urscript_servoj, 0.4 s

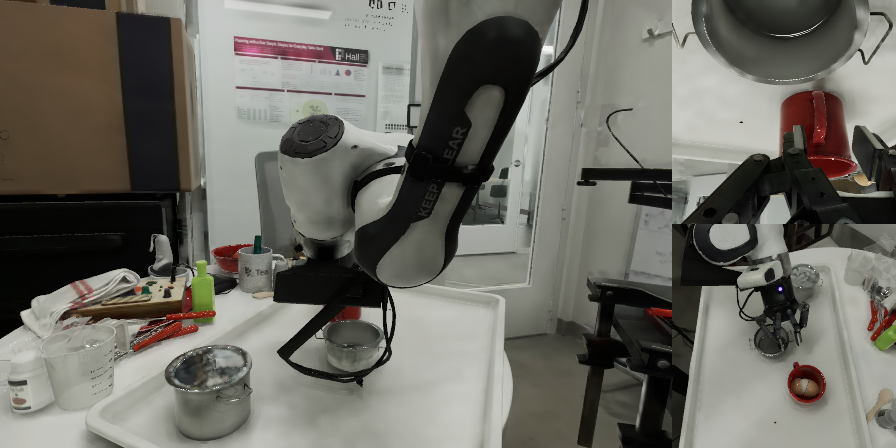R joints 54 65 -48 -118 3 165 97, 592 -79 97, 18 -63 -75, 96 28 0, 40. Camera 350 485 331, 39 -90 -18, -92 -40 1
servoj([0.9450, 1.1410, -0.8390, -2.0670, 0.0481, 2.8750, 1.6962])
rq_move(138)

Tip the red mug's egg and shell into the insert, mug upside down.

servoj([0.8624, 1.2318, -0.8124, -1.9973, 0.0478, 2.9322, 1.7003])
